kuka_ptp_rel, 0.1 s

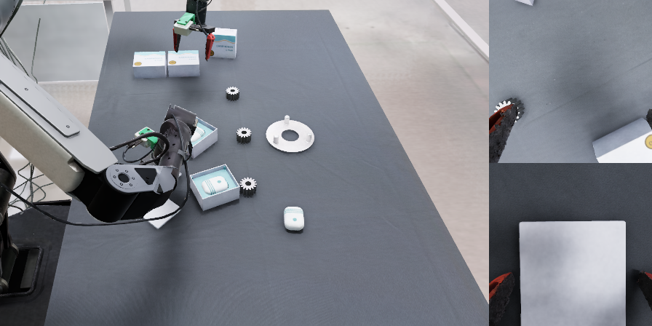R joints 10 141 -64 -11 -70 -57, 289 -134 13, -28 30 -91, 73 68 0, 88. L joints -32 134 -72 -8 75 61, 397 209 151, -17 -29 -94, -85 52 0, 99. Camera 369 -921 820, 12 70 -71, 99 -14 4

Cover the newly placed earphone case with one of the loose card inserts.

R: GRIP(75.5)
L: GRIP(99.8)
